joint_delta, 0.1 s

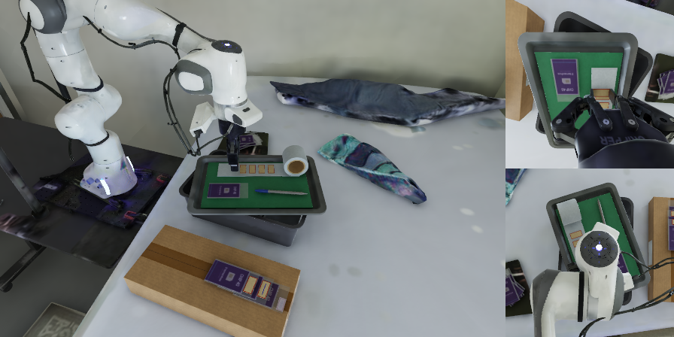R joints 5 -4 -8 -124 -1 122 -23, 531 -28 159, 1 0 -100, -32 95 -1, 39. Camera 805 -671 714, -25 73 -64, 95 32 0

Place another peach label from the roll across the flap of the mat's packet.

R479550480584514456448481
